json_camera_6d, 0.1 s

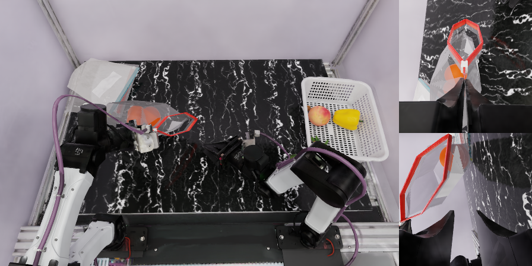R 29 51 950, -66 -50 56, 16 64 75, 29. L -156 -4 814, 70 -19 69, 15 98 12, 2. Camera 941, 0 -51 -86
{"right": {"position": [0.029, 0.051, 0.950], "rotation": [0.731, -0.588, 0.345, 0.158, 0.639, 0.753], "gripper": 0.029}, "left": {"position": [-0.156, -0.004, 0.814], "rotation": [0.697, -0.023, -0.717, 0.152, 0.982, 0.115], "gripper": 0.002}}

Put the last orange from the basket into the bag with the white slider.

{"right": {"position": [0.029, 0.037, 0.947], "rotation": [0.784, -0.492, 0.379, 0.052, 0.661, 0.749], "gripper": 0.028}, "left": {"position": [-0.143, -0.027, 0.865], "rotation": [0.668, 0.202, -0.716, 0.115, 0.923, 0.367], "gripper": 0.000}}
